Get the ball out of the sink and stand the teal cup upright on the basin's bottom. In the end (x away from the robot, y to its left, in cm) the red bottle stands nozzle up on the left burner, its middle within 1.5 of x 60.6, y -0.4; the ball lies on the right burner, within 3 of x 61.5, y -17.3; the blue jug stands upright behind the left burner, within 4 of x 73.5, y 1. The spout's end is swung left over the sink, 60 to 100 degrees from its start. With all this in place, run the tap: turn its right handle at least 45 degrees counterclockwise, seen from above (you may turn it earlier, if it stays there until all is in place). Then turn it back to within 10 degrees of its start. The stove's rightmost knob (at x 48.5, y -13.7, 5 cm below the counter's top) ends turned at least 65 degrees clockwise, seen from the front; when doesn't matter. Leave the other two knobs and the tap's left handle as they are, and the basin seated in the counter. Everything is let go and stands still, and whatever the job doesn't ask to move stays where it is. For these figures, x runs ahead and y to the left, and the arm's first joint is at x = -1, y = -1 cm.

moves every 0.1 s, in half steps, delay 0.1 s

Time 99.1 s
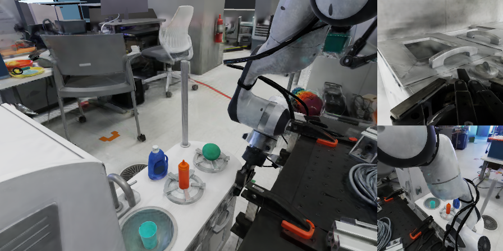C531 R541649386460583460452444432000e569492353

R511496520
R509500516
R506504509
R504510503
R500508498
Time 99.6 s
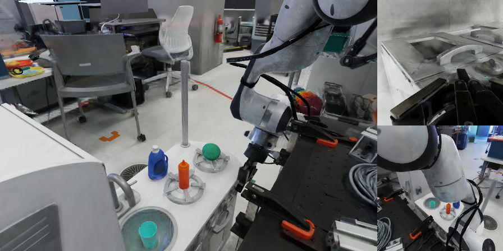C531 R543649390461583461452445432000e571493354

R499506496
R497504493
R497502493
R497500493
R499500496
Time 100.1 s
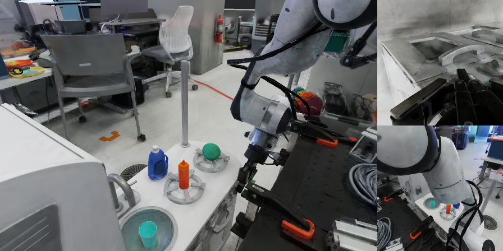C531 R543650390461583461452445432000e571494354

R499498496
R499498496
R499498496
R499498496
R500498498
hold
R507496497
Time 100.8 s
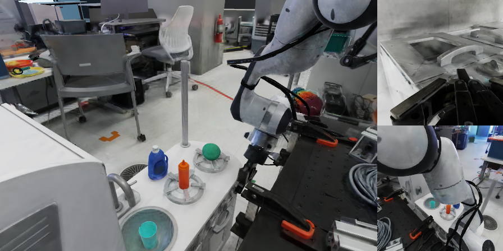C531 R543650389460582460452444432000e572494354

R513492494
R519480497
R521468498
R523454498
R522442500
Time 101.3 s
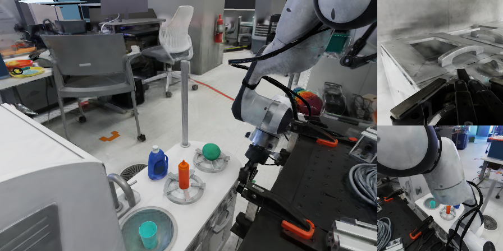C531 R544650390460582460451444433000e572493355

R522432502
R522426502e498420512
R520422504502496502522e498418510
R518420503502498502522
R513420504502498502540
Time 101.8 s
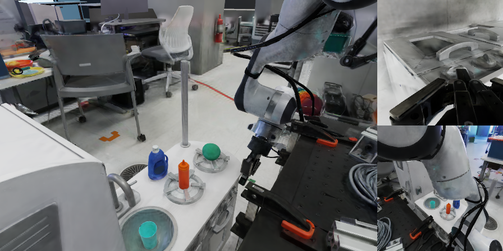C531 R546642393460582460451444433007e572487356

R511420504502496500540
R511422504500496500540
R509424506500496500540
R510440500500498500540
R512456492500498498540
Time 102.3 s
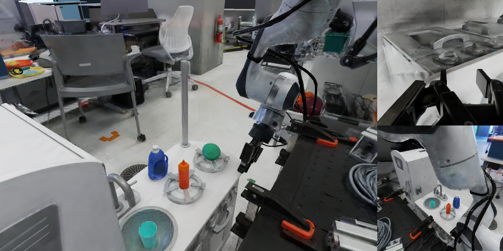C531 R546632396459582460452443433049e573478357

R513472486500498498534
R513480484500498498526
R511482486500498498517
R508482487500498498509
R508482489
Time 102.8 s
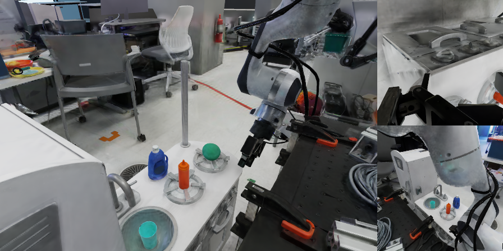C531 R546629396458582460452443433087e573476357

R505486493
R503490494
R502496498
hold
R500504502
